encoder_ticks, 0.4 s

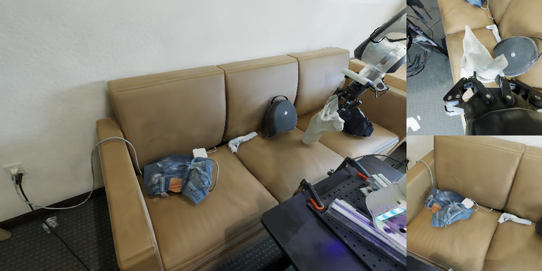R joints -44 50 -8 -90 33 119 32, 450 -420 316, 12 45 -88, 96 -27 0, 54. Camera 43 607 835, 64 -38 -67, -46 -89 6
1552,2612,1953,1019,2420,3397,2416,54

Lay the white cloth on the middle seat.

1599,2591,1978,890,2459,3520,2402,14
